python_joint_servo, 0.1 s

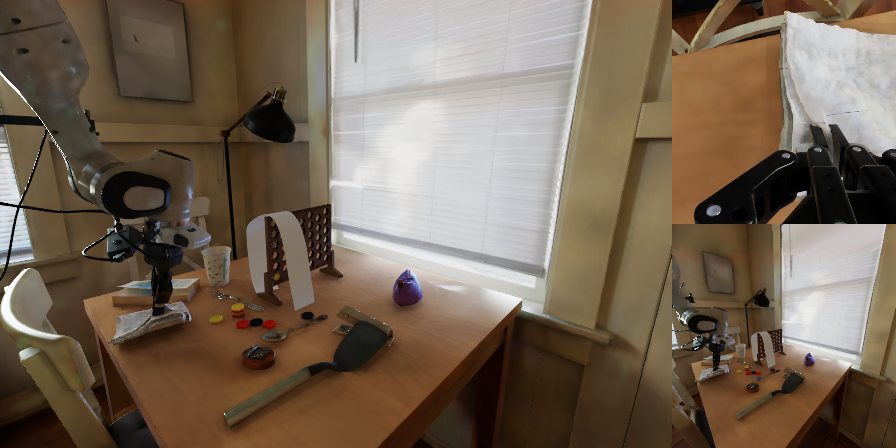R joints 35 11 -5 -142 24 148 22, 379 251 80, -16 15 -97, 22 97 12, 9. Camera 176 -502 431, 70 68 -23, 70 -72 0
arm.servo_j([0.612, 0.191, -0.088, -2.483, 0.416, 2.578, 0.377])
arm.gripper.move(0.009)

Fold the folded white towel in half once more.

arm.servo_j([0.696, 0.214, -0.138, -2.329, 0.110, 2.320, 0.722])
arm.gripper.move(0.000)
